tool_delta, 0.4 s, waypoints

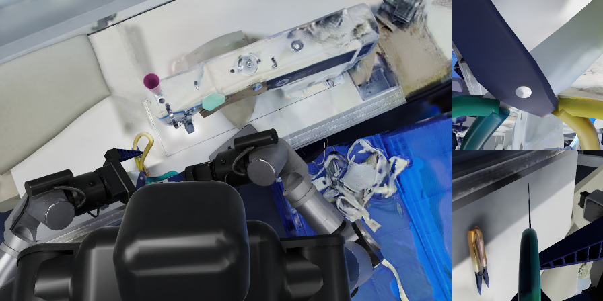R -143 1086 60, -82 55 -19, -50 -83 -23, 9. L -207 1110 89, 64 69 33, -55 12 82, 97. Camera 1226, 0 99 12, 100 0 0

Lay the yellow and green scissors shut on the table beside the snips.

R500500500500500500491 L500501501500500500501
